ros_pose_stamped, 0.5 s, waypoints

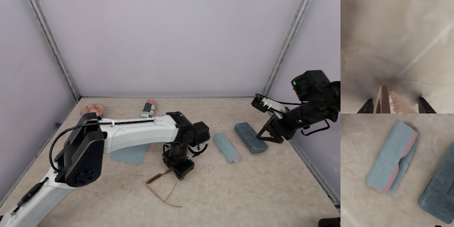R 296 -317 172, 35 36 -86, 71 -70 -1, 59. L 235 -19 15, -1 3 -100, -77 -64 -1, 48. Camera -87 3 579, 76 0 -64, 0 -100 0
right_pose: {position: {x: 0.2965, y: -0.3166, z: 0.1723}, orientation: {x: -0.891, y: -0.371, z: -0.241, w: 0.103}}
right_gripper: {position: 0.0593}
left_pose: {position: {x: 0.2353, y: -0.0192, z: 0.0154}, orientation: {x: -0.905, y: 0.425, z: 0.010, w: 0.011}}
left_gripper: {position: 0.0484}

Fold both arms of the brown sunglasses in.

right_pose: {position: {x: 0.2973, y: -0.3165, z: 0.1724}, orientation: {x: -0.890, y: -0.371, z: -0.244, w: 0.103}}
right_gripper: {position: 0.0595}
left_pose: {position: {x: 0.2209, y: -0.0095, z: 0.0461}, orientation: {x: -0.860, y: 0.511, z: 0.004, w: 0.003}}
left_gripper: {position: 0.0882}
